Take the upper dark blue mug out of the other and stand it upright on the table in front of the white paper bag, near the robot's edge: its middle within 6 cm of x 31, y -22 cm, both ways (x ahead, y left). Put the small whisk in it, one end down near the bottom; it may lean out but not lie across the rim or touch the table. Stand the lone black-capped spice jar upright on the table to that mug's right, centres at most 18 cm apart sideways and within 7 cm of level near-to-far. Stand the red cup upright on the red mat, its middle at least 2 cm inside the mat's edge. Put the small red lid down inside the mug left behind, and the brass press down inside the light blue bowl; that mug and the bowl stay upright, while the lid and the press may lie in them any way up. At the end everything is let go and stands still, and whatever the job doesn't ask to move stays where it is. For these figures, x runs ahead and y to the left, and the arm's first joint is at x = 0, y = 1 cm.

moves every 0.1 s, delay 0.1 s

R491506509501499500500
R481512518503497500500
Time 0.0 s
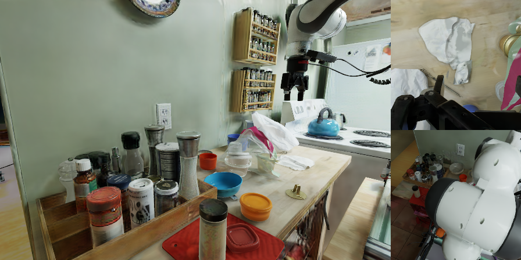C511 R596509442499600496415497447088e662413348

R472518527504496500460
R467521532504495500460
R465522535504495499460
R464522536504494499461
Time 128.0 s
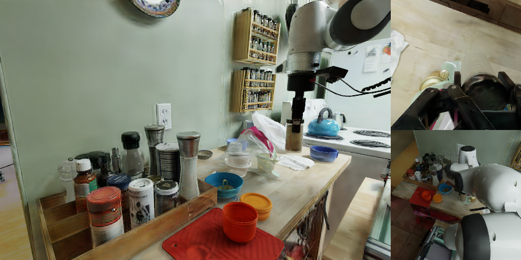C511 R577528396500600499448499414050e681417358

R546500531502507500490
R546500531501507501490
R545500531501507501490
R545500530501506501490
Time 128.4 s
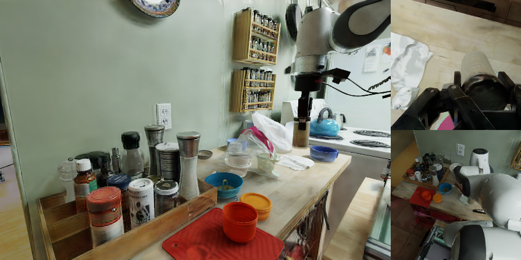C511 R588528407500600499440499420050e686421353

R544500530501506500490
R543500529501506500490
R543500529501507500490
R543500529501507500490
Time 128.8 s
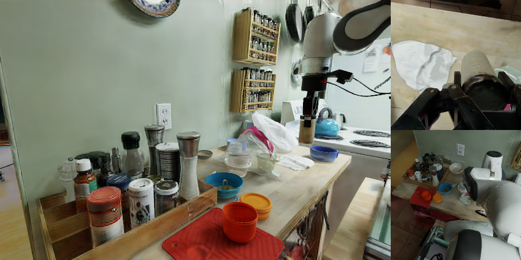C511 R599528417500600499434499425050e689423347

R542499529501507500490
R542498530501506499490e508507490
R541497531501506499490e506505494
R540496532501506499490
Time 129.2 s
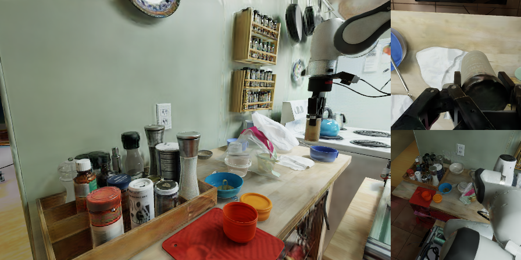C511 R611528427499600499427499432050e689424344

R539497532501507499490
R540498533500507498490
R540499534500507498490
R540500535500506497490
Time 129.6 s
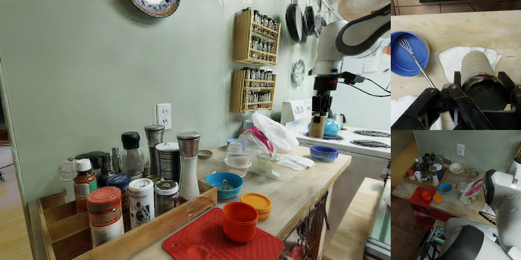C511 R621527436498600500421498439050e688424343

R540501536500506497490
R539503537500506497490
R539504538500507498490
R538505539500507498490
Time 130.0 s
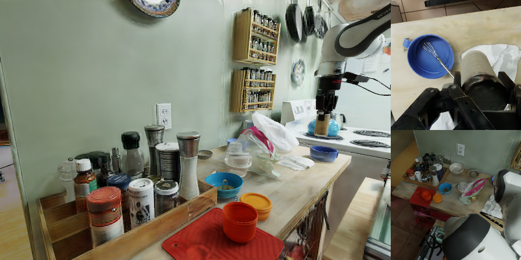C511 R630526444498600500417498445050e686422344

R538506540501507498490
R538507540501506497490
R538509540501506497490
R538511539501506497490
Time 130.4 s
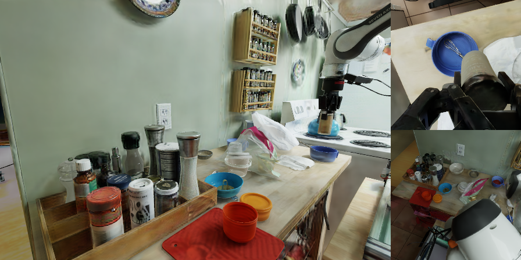C511 R642527455498600499411498454050e681419350

R537513539501507497490
R535516538501506498490
R532519537500506499490
R527525535500504499490
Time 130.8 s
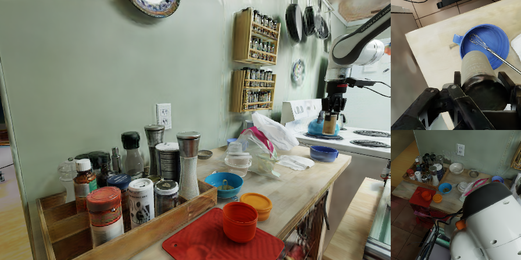C511 R654529465499600500408499461050e676416358

R525530534
R520537530
R518541526
R512532519500498497490
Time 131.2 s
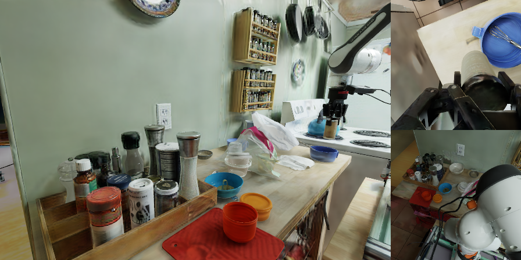C511 R661537473497600500406497465050e669414369

R510531514500498496490
R507528511500498497490
R505528509
R506522508501498497490
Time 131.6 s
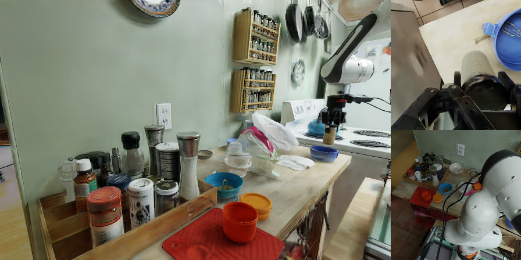C511 R663546476497600499406497465050e658413380

R507519507501498496490
R505516506501498496490
R504514505501499497490
R502513504
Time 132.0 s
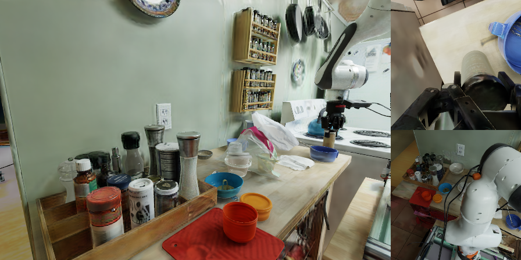C511 R664552477499600499406498465050e647414386

R502511503
R502510503
R503510503
R503509503
